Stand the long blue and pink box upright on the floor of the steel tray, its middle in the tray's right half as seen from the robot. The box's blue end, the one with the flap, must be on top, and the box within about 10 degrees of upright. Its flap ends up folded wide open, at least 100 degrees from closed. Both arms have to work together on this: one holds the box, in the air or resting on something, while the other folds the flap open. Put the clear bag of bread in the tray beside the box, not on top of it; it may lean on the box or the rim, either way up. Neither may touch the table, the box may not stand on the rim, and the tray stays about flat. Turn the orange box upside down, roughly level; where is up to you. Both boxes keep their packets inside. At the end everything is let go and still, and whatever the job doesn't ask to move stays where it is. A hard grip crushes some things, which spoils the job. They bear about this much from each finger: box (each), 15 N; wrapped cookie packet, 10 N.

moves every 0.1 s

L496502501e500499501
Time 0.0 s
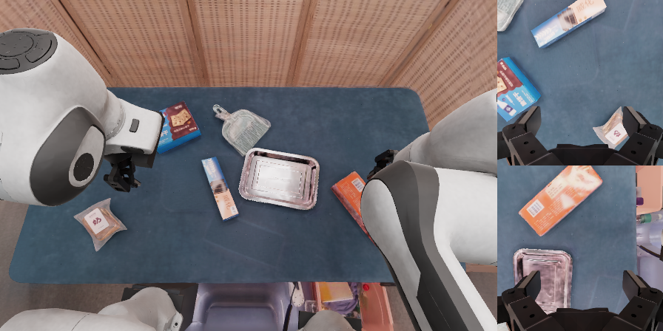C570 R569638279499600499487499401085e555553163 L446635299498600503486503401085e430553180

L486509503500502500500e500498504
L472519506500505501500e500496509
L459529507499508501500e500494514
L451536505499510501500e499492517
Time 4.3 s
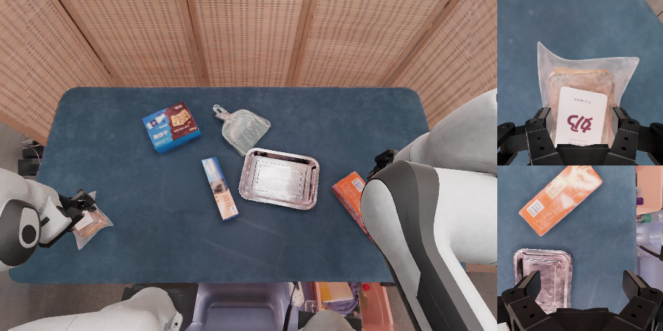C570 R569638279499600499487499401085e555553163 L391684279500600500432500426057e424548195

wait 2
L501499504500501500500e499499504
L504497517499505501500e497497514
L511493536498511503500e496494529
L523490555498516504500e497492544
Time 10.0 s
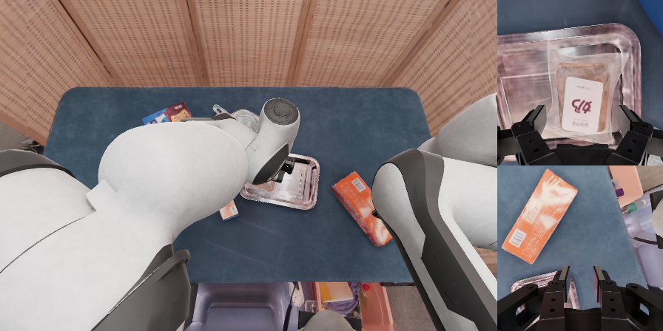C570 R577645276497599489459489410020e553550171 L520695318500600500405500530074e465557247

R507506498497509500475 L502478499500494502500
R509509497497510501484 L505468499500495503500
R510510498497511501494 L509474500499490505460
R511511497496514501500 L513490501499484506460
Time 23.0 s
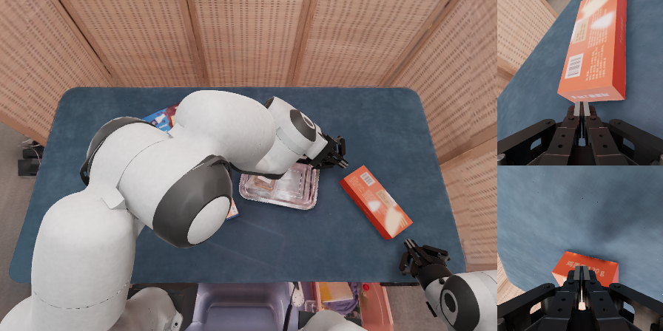C570 R621695261509572569415541467001e573546206 L582694323578557473440556443001e472584275

R504447492498496499499 L485447504499500503499
R506464495497492499499 L472468501499502505540
R505482497496489499499 L464486500499503506540
R505495498495489500499 L461497498498503507540
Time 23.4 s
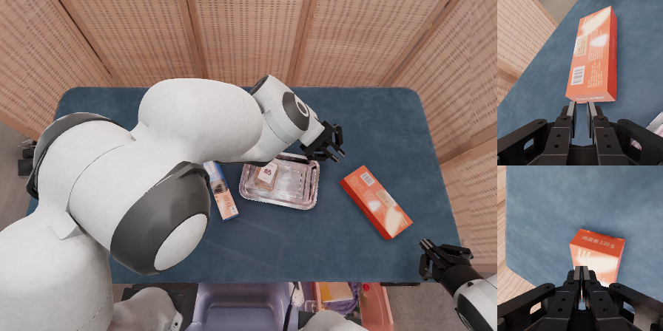C570 R622682260501575566421541455001e559545189 L571682323573562470434551444017e467572269

R507494499497494500499 L477496499499501504540
R506493499498493499499 L477495499499501504540
R504495499497490499499 L470500498499502505538
R507493500496489499499 L459501498499503507530
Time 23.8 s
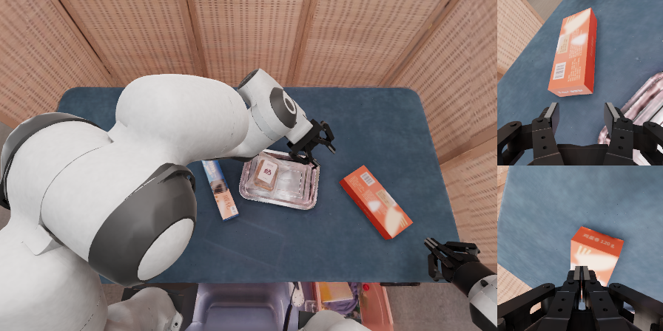C570 R624679260494577563428541444001e558545189 L560681322568566467430545445052e463568266

R507495500497493499499 L472497501500502504521
R505497499497493499499 L476498498500502504512
R505496498497491498499 L472502497500502506500
R508493500496489499499 L460501498499503507500
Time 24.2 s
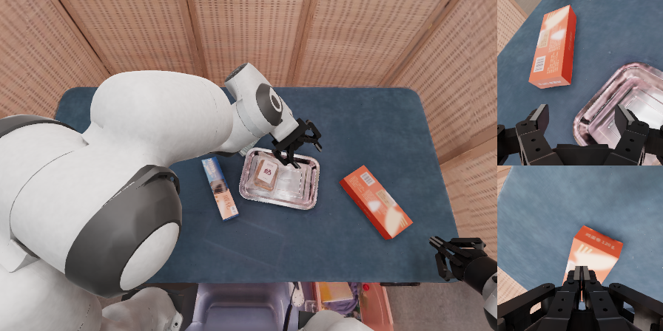C570 R626677261488580559437540433001e559545190 L548681321561570465425539447069e460565264

R506495499497493500499 L472497500499502504500
R506496499497493499499 L475498500499502504500
R506495499497490498499 L470502498500502506500
R508493500496489498499 L461500497500502507500
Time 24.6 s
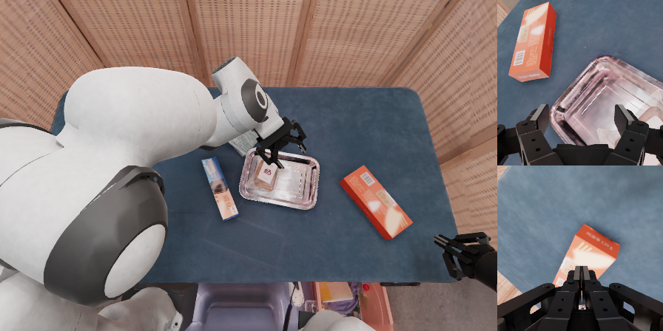C570 R627674261482583553448538423001e559545191 L536681320555574462420533450069e457562262

R507496499497494499499 L473498499500501504500
R505497498498493499499 L475499499499502504500
R505496498498490498499 L470502498499503506500
R509493499497489497499 L460500499499503507500
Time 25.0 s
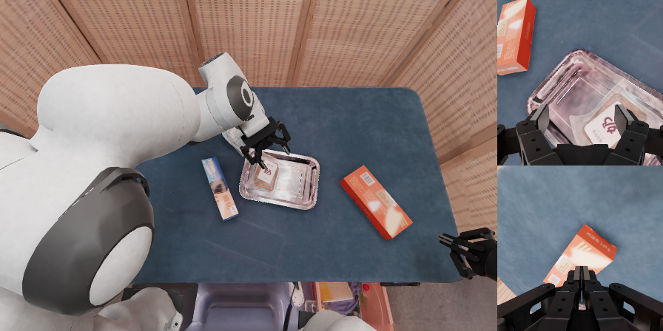C570 R629672262477585548459536416001e560545192 L524681320548578459416527452069e454560259

R507495499498493498499 L474497499500501504500
R505496499498493498499 L476499498500501504500
R506495498498491497499 L470501498500502506500
R508493500497489497499 L460500499499503507500
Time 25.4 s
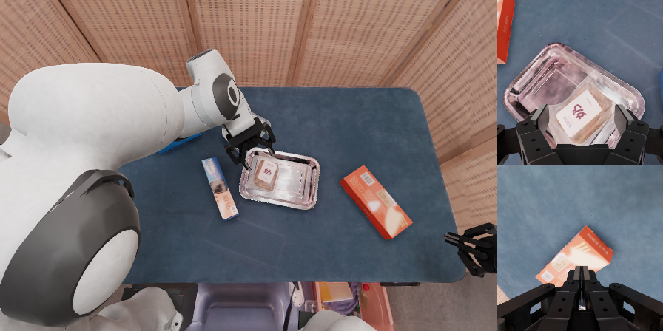C570 R631670262475587542472535411001e561545193 L512681319541581457413520454069e451557257

R506496499498493498499 L473497500499502504500
R507497499498493498499 L476500498500502504500
R507496498498490497499 L471502497500502506500
R508492500497489497499 L460500498500502507500
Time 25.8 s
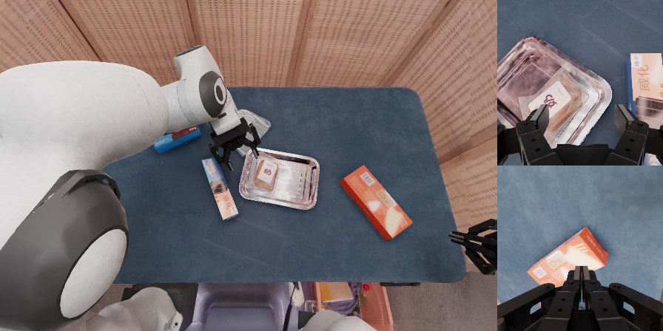C570 R633668263473589536486533407001e562545195 L500681318534583455411513457069e449556256

R506495499498493498499 L473498500500502504500
R505496499498493498499 L477505499500502504500
R506496499498491497499 L476512498500502506500
R508494500498491497499 L470513499500502506500
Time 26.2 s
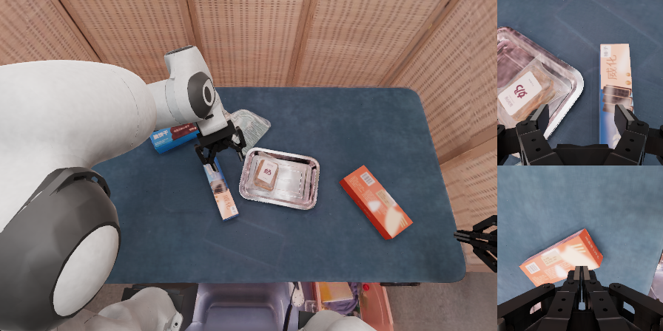C570 R634665263472591531499531405001e563545196 L489683317526585454409506460069e448556255

R507496500499493498499 L476509500500502504500
R504499498499496499499 L488505500
R504499498499497499499 L491506501500501502500
R504498498499497498499 L489507501500501502500
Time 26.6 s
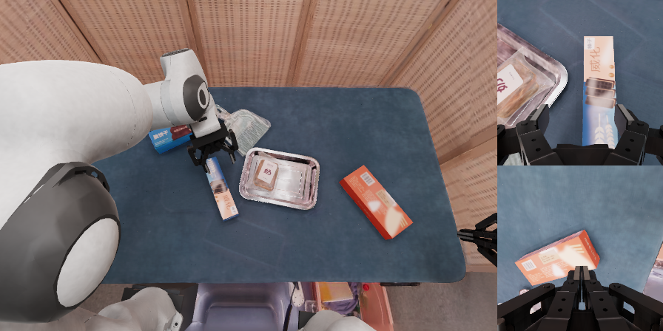C570 R635665263472592528505530405001e564545196 L484686316522585453408503461069e447556256

R504498499499497499499 L488508501500501503500
R503498499499497499499 L491507501
R504499498 L493505502
R504499498499498499499 L492505501501500501500
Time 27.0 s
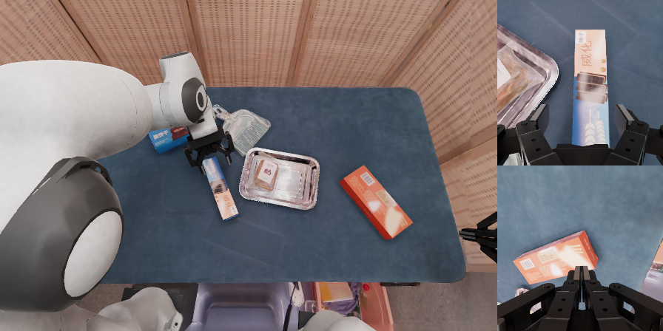C570 R636664264472592526509529405001e564545197 L480688316520586453407501462069e447557257

R504499498499497499499 L491505501501501502500
R504499499 L492505501
R503499499500499499499 L495504502
R502500498 L496502502
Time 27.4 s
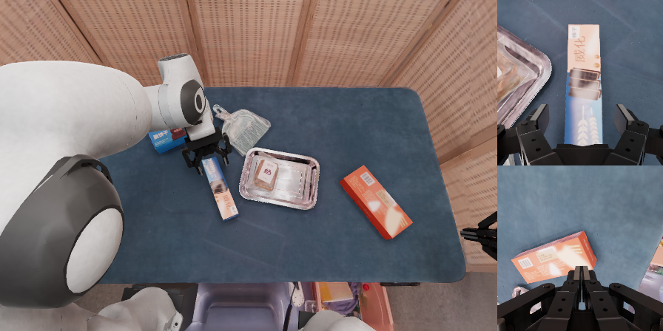C570 R636663264472593525512529405001e564545197 L478690316518586453407499463069e447557258

R502500498 L498501501
R502501498 L498500501
R502501498 L498500501
R502500498 L498500501
R502500498
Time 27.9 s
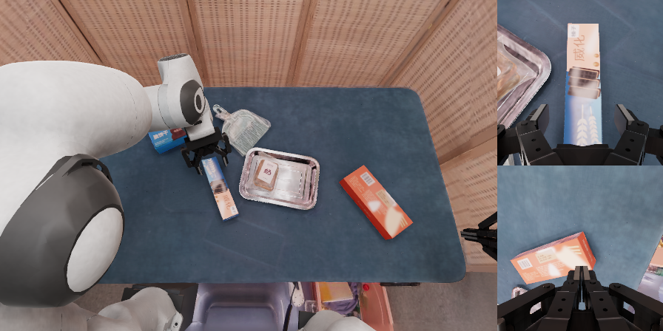C570 R637663263472593525512529405001e564545197 L478690317518586453407499463069e447557258

hold
hold
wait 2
L501506497500500501495
L502512494500500501495
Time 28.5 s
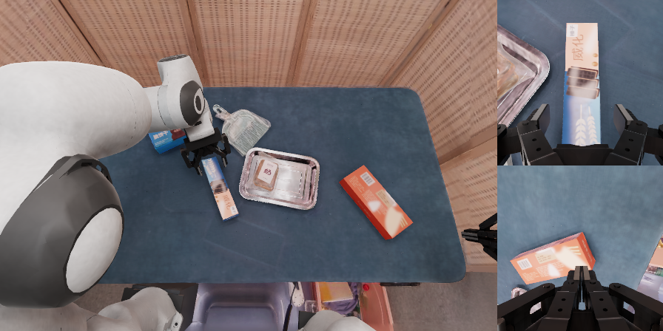C570 R637663263472593525512529405001e564545197 L478691316518586453407499463065e447557258

L504520491
L505523491
L505520491
L504516492
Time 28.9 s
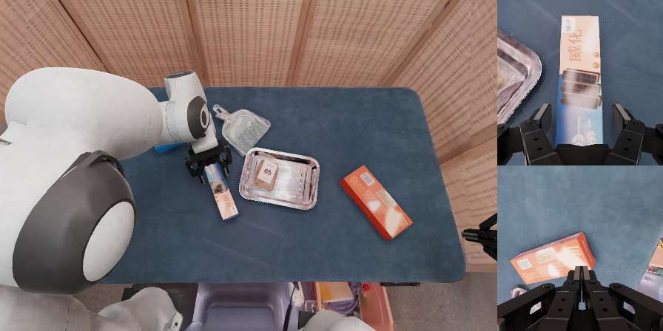C570 R637663263472593525512529405001e564545197 L479699312517587453407498463064e449559260

L503508496
L503508497501500499493
L504508497501500499493
L504510495500499500495
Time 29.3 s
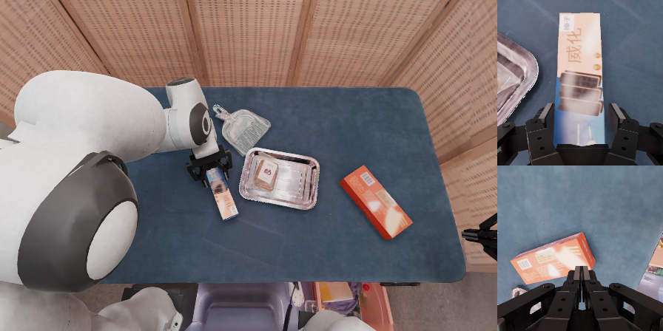C570 R637663263472593525512529405001e564545197 L479703310517587454407499463056e450559261

L503508497
L503506499
L503506498
L503507497
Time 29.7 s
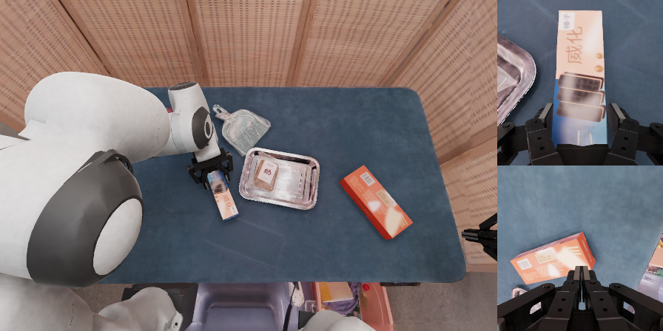C570 R637663263472593525512529405001e564545197 L480705309517587454407499463056e450560262

L503508497
L503505499
L502502500
hold
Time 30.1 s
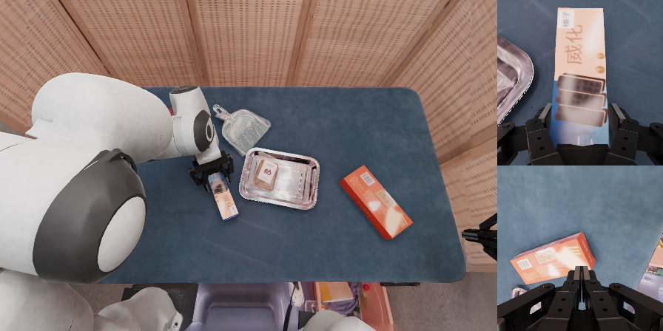C570 R637663263472593525512529405001e564545197 L480707308517587454407499463056e451561262

hold
hold
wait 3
R493499506499504499499 L501501500500500500492
R486498511498508498499 L501501500500500500492
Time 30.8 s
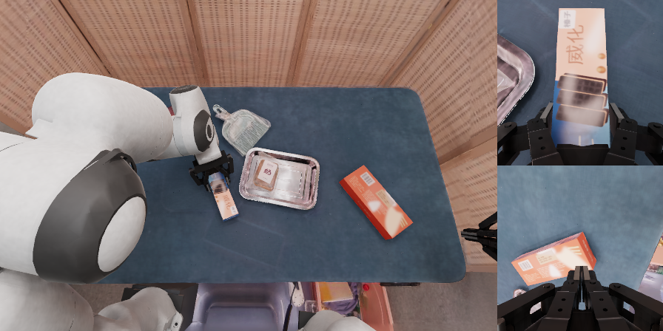C570 R636663264474593525508528404001e563545196 L481707308518587454407499463051e451561262

R476496518497513496499 L501500500500500500494
R473495519497516495499
R473496520497516494499 L500487500
R473496520497516495499 L500474500
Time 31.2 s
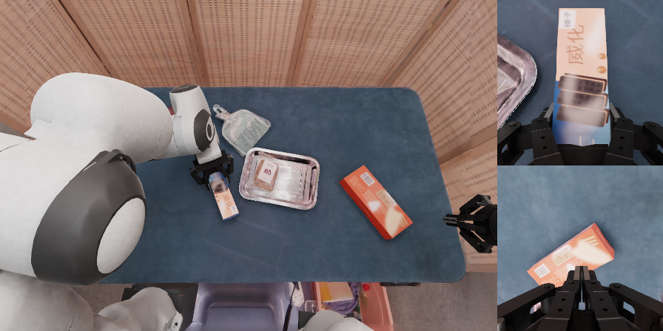C570 R625661273485596525488524404001e554545191 L481704308518587454407499463048e451560261

R474497519497516495499 L503462499503501501500
R476496518497515495499 L506462499506503503500
R484498511498510497499 L506477497505502503500
R483498512498511497499 L511485498509503504500
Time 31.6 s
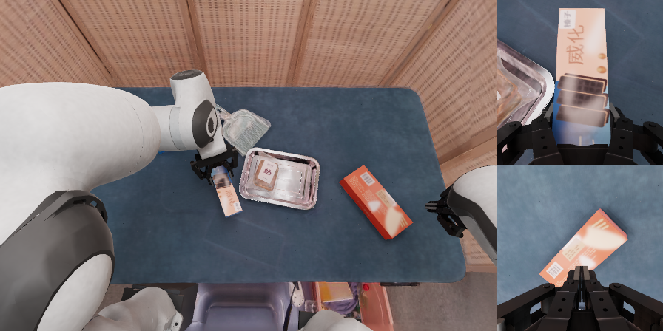C570 R616660280494597523471521407001e547546189 L484691309515591460406500466048e448553249

R480497515497515496499 L514486501514506505500
R471495521496516495499 L522479499517507506500
R472495520496517495499 L522477498517506506500
R477495518495517496499 L517481502517505505500
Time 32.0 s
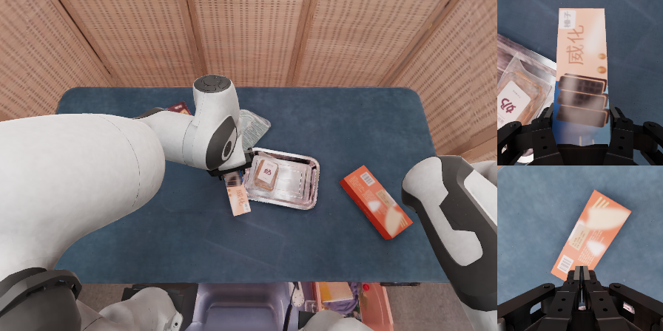C570 R605658288504598518450518415001e541547189 L493683309505598482403501475048e447548238

R476496518494516497499 L517482502517506505500
R474495520495516498499 L520480500517506505500
R476496520495517498499 L520480501518506505500
R476496519494517498499 L519481501518506503500
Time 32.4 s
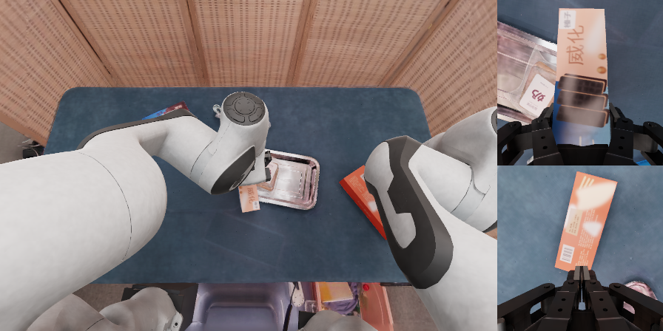C570 R594656296510599509431513429001e538547194 L503675310500600507401501485048e445546229

R475496520494516498499 L518481502518505503500
R475495521494516498499 L519482502518505503500
R475496520494517498499 L521483502518506503500
R475495520494517498499 L523489502518506501500
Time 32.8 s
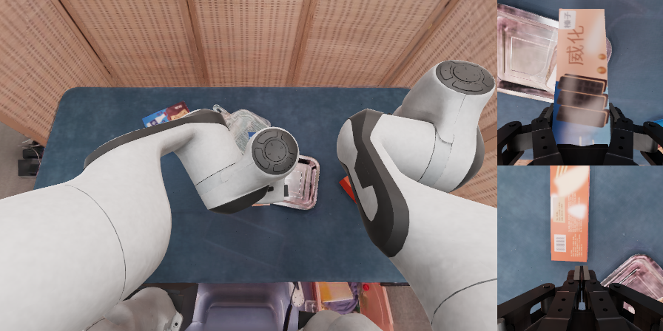C570 R583654305513599498416510447001e540547202 L513668311499595533400501494048e444545224

R475495520495516498499 L523493503518506500500
R474496520495516499499 L525499504518506500500
R474496520495516500499 L528502505518505499500
R474495521494516501499 L530503506519505499500
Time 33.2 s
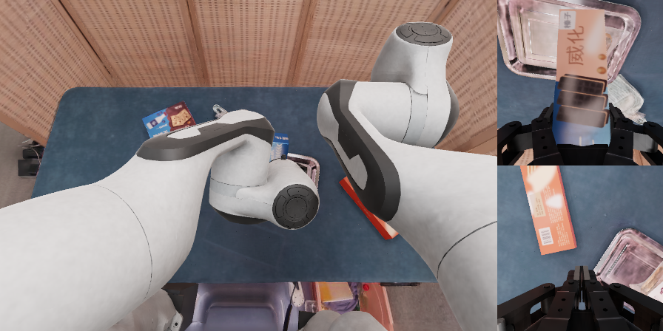C570 R572652313511599487405507468001e547546211 L524667311504583555400502504048e448546227

R474495521494516502499 L530503505519506498500
R473496521494517502499 L529503504519506498500
R474496520495517501499 L530503504519506498500
R473495521495516501499 L530503504519506499500
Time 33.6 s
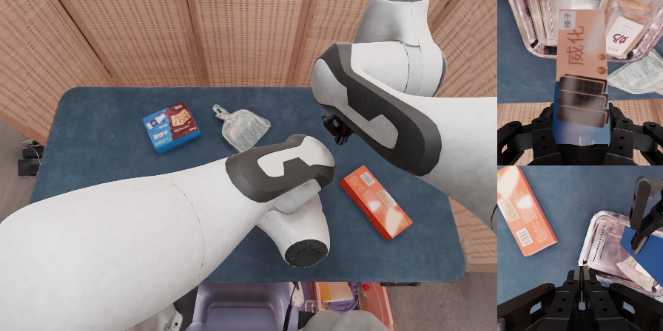C570 R561650322504597477400502493001e563548223 L536669312511566575401501514048e455549233

R472494520495516501499 L531502504518506498500
R472495520495515502499 L522513503513504498500
R476496518495513501499 L512521503508503499500
R484497512497509500499 L505520503504502500500
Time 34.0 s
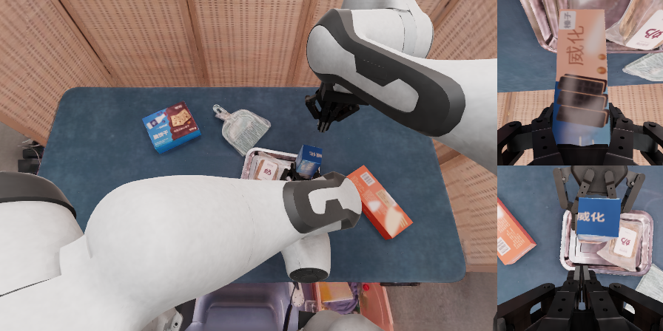C570 R551649329496596471401500513001e573553234 L544676313516553583402500519048e463553240

R489502502498506500499 L504512503
R491506493499504500499 L502509502
R490509491499503501499e489496496 L500512501
R493505496e488496496 L500508501
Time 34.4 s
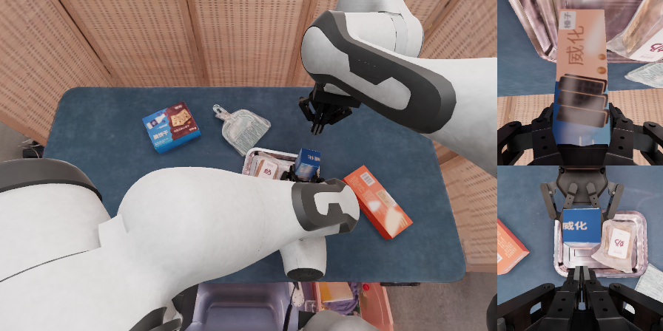C570 R548651328494595469402499519001e573554235 L544682313517552584402500520048e466556244

R496503496 L502502501
R498504495 L502499501
R499506494 L500501501
R498505495 L500503501
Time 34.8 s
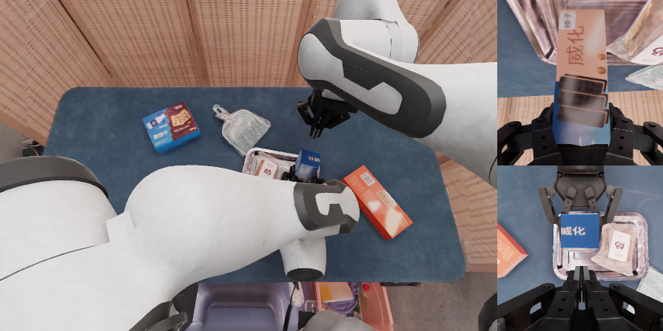C570 R547653326493595469402499519001e571553234 L545682313517552584402500520048e466556244

R497504494 L501503501
R497504494e489496494 L501504501
R498503496e490496495 L501504500
R498500499 L500504500
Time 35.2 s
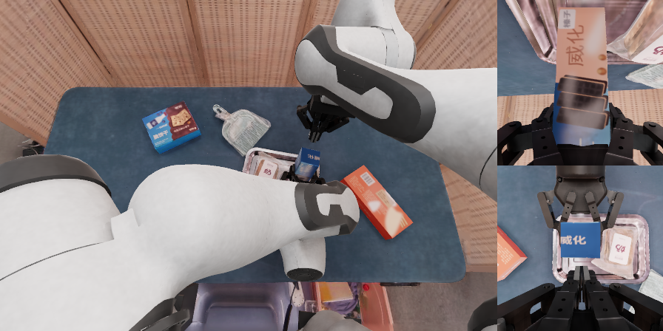C570 R547654324494595469402500519001e568552232 L545683314517551584402500520048e467557245

R498500500 L500503499
L500503499
L500503499
L500503499
L500503499
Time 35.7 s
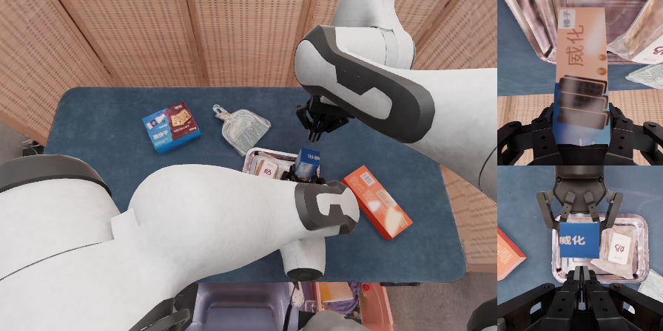C570 R547654324493595469402499519001e568552232 L545683314517551584402500520048e467557245

L500503499
L500503499
L500503499
R501508499500502499499 L500503499
R503516498501503499499 L500503499
R502517496 L500503499
R501513495 L500503499
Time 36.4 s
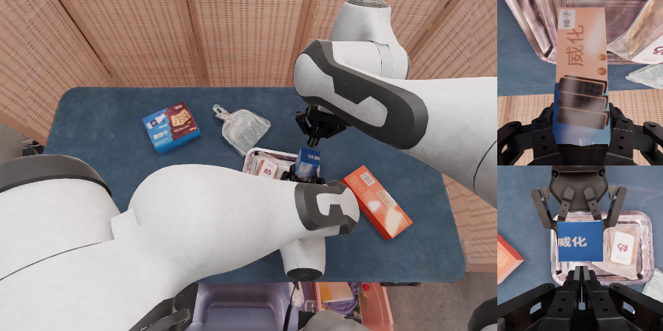C570 R547660323493595470402500522001e568552232 L545683314517551584402500520048e467557245

R499504495 L500503499
R499502494 L500503499
R499498494 L500503499
R500497495 L500503499
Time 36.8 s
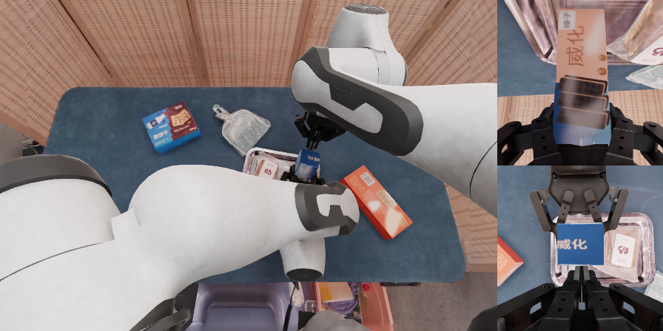C570 R547660321493595471402500522001e567551231 L545683313517551584402500520048e467557245

R500495496 L500503500
R499494497 L500503500
R499494497e492498498 L500502500
R500494498e492499498 L500502500
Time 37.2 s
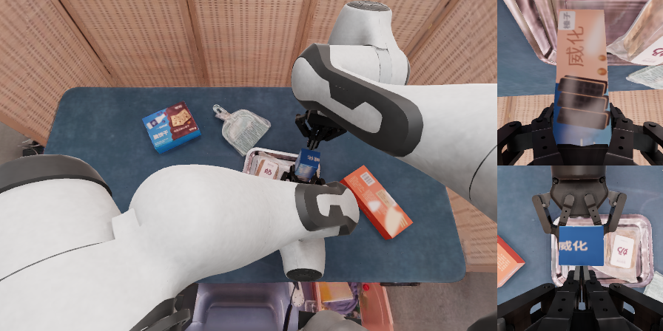C570 R547658321493595471402500522001e565550230 L545683313517551584402500520048e467557245

R499495498 L500502500
R499495498 L500502500
R500498503494500501499 L500502500
R502499511490500502499 L500502499
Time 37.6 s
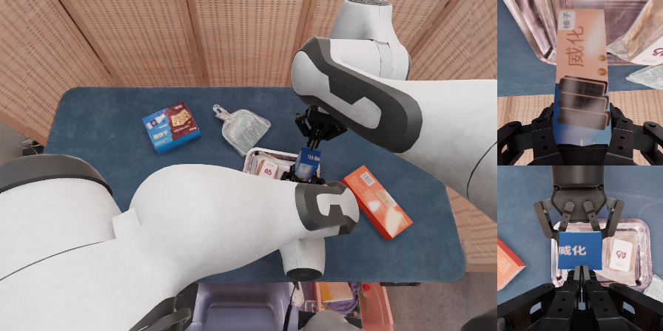C570 R546657321492594466402500521001e566552232 L545683314517551584402500520048e467557245

R503506512486500502499 L500502499
R504512507485500502499 L500502499
R500508499491500501499 L500502499
R499502497496500500499e492502505 L500502499
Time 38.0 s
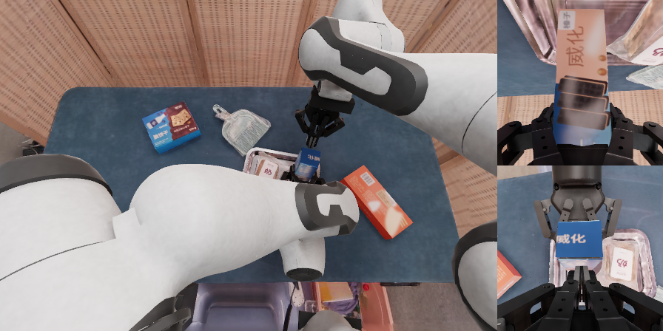C570 R547661323489587452402500522001e573559244 L545683314517551584402500520048e467557245

R500496493e486494494 L500502499
R498496493 L500502499
R499496496 L500502499
R502495497
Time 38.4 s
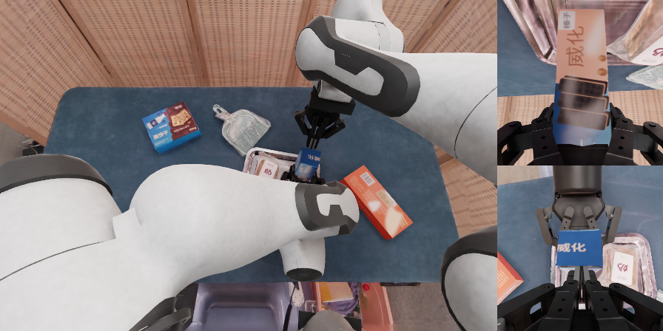C570 R546659321489587451402500522001e569557242 L545683314517551584402500520048e467557245

R501494497
R500493497
R500496497
Re495498498
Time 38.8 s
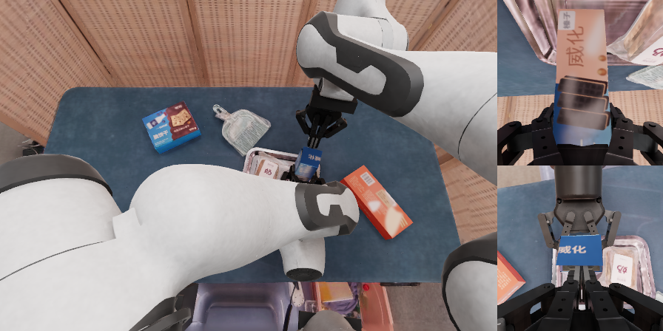C570 R546657320489587451402500522001e569557241 L545683314517551584402500520048e467557245

Re495499499
hold
hold
hold
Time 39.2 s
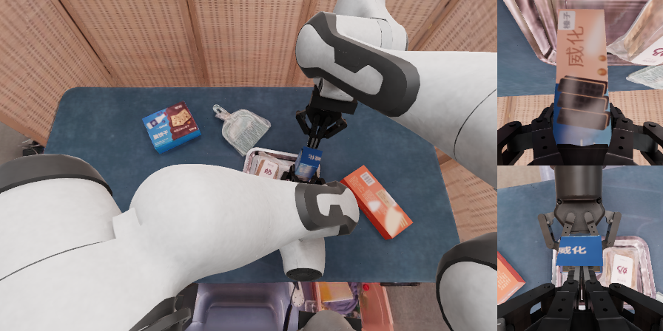C570 R546657320489587451402500522001e568556241 L545683314517551584402500520048e467557245

hold
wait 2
R498497494
R496494488500499500499
R495491483
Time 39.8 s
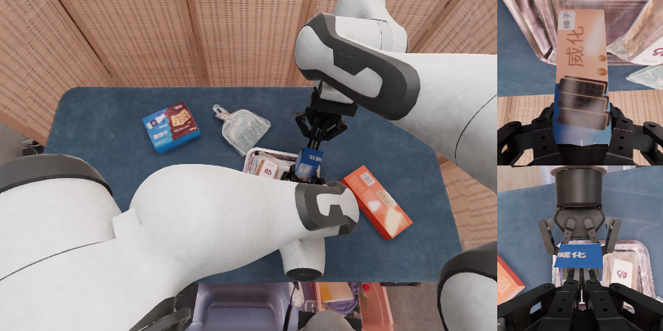C570 R545655317490586451402500521001e566555239 L545683314517551584402500520048e467557245

R496491483
R497495483
R498499483
R497503484
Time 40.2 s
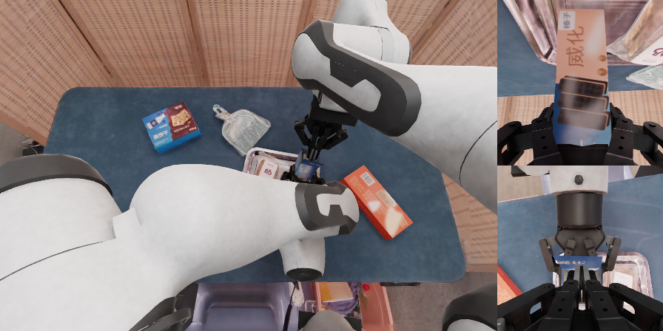C570 R544653310490586450402500521001e564551232 L545683314517551584402500520048e467557245

R496506486
R499499496
R501492505
R504483518
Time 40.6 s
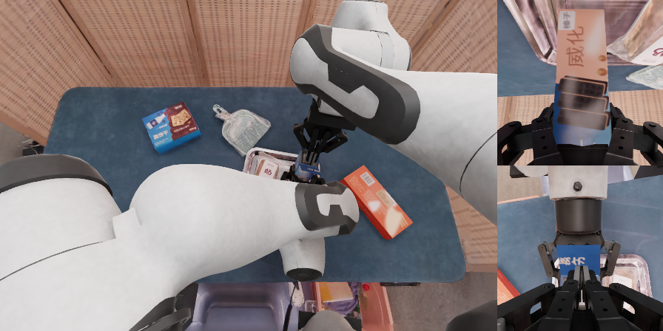C570 R543652309490587451402500521001e563551231 L545683314517551584402500520048e467557245

R506481525
R507480532
R507479532e503512524
R504487518e498507513
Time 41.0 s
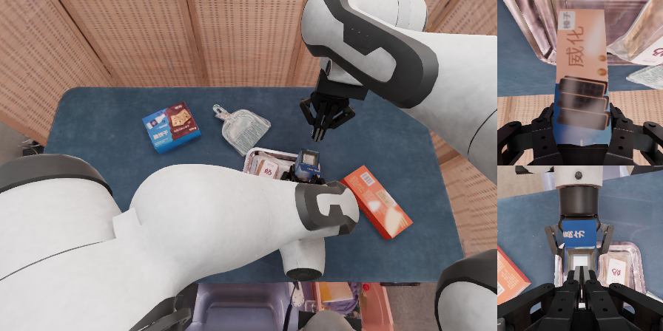C570 R546644321489587451402500521001e565554238 L545683314517551584402500520048e467557245

R500496505
R499502498
hold
hold
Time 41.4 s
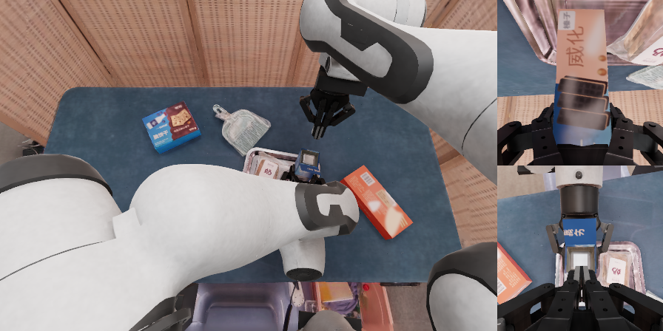C570 R546644321490586451402500521001e565555239 L545683314517551584402500520048e467557245

hold
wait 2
R501497502501500500540 L500502499499500500530
R501495503501500500540 L500502499499500500530
R501491506500500500540 L500500500500500500527
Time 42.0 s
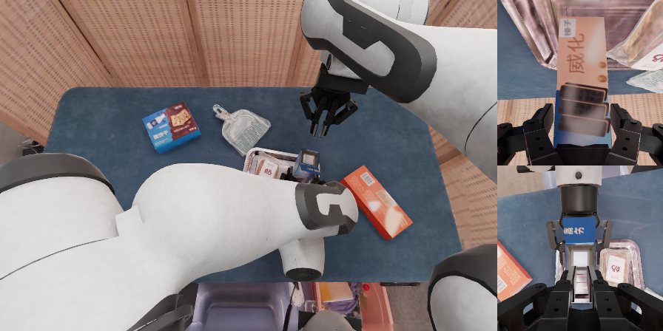C570 R546642322490587452402500521017e565555239 L545684313517552583402500520064e467557245

R501490507499500501540 L500496502501499499518
R502487510499500500540 L498490491500500500510
R503486510499500500540 L496485481
R503487509500499499540 L495480476
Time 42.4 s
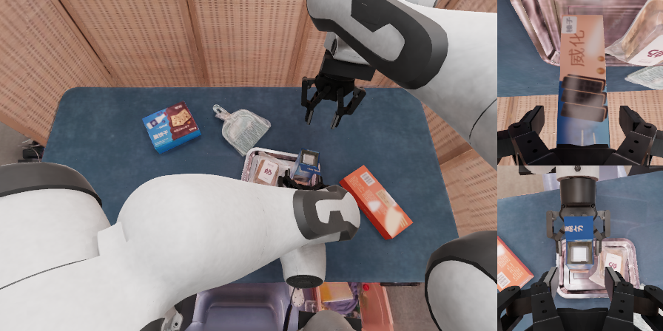C570 R547637326489587452402499521053e566557242 L544680309517552584402500520078e465555241

R502491507500499499536 L495482479
R501495505499500499527 L495488484
R501498503499500500518 L497494492
R502499502500500500510e494501502 L498494494
